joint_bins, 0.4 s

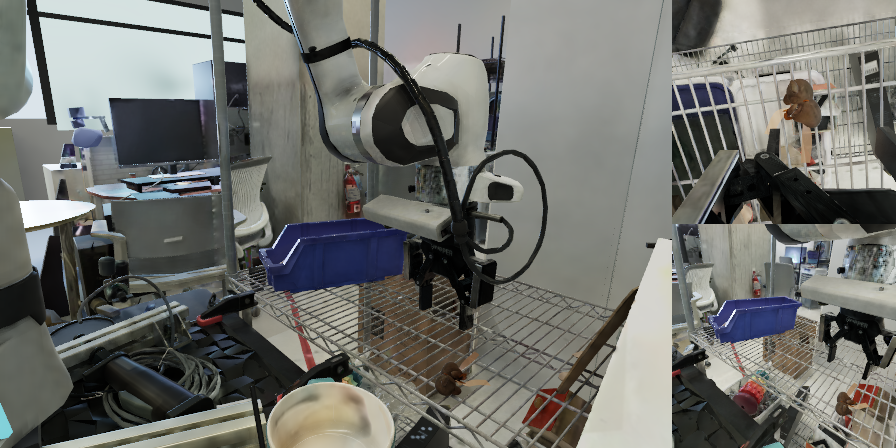R joints -23 23 5 -131 -8 156 -8, 514 -161 79, 3 -3 -100, 5 100 -2, 71. Camera 73 -496 352, 57 78 -25, 80 -59 0

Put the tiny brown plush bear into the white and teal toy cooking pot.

128 136 127 130 126 134 129 207
